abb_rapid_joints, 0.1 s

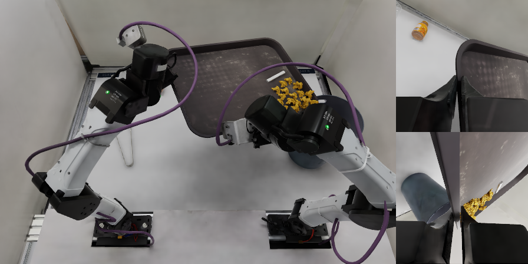R joints 60 75 104 -88 31 -50, 206 -166 365, 67 12 -73, 71 15 68, 7. L joints -42 85 112 -53 -39 -48, 334 119 439, 94 0 -33, 18 -85 49, 9. Camera -179 21 945, 52 2 -86, 0 -100 -2
T_ROB_R: MoveAbsJ [60.5,75.1,104.4,-88.2,31.1,-50.4], vmax, fine, tool0;
T_ROB_R: g_MoveTo 7.0;
T_ROB_L: MoveAbsJ [-41.6,84.7,112.4,-52.9,-38.9,-47.9], vmax, fine, tool0;
T_ROB_L: g_MoveTo 9.0;

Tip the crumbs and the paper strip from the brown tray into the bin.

T_ROB_R: MoveAbsJ [53.8,68.3,95.2,-75.9,29.3,-59.3], vmax, fine, tool0;
T_ROB_R: g_MoveTo 0.0;
T_ROB_L: MoveAbsJ [-46.4,92.6,123.0,-51.2,-49.0,-43.0], vmax, fine, tool0;
T_ROB_L: g_MoveTo 0.0;
